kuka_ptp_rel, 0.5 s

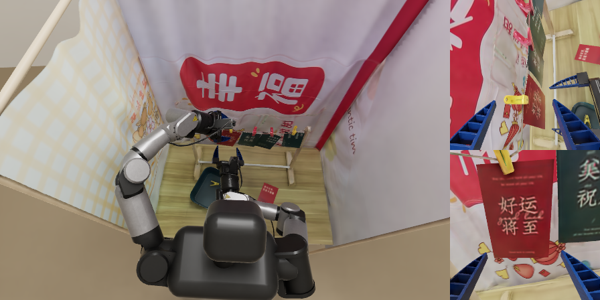R joints -46 -22 68 -93 48 71 21, 536 7 289, 100 9 -3, 7 -95 -31, 102. L joints 60 167 74 -67 -31 -46 -16, 552 5 456, 32 -61 -73, -93 -3 -38, 76. Camera -38 -15 1359, 47 3 -88, 4 -100 -1

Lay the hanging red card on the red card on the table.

R: PTP_REL {A1 -0.82, A2 3.63, A3 -0.07, A4 4.41, A5 0.96, A6 1.68, A7 -0.03}
L: PTP_REL {A1 2.65, A2 0.87, A3 3.44, A4 1.28, A5 -2.86, A6 -0.68, A7 0.35}
L: GRIP(75.9)
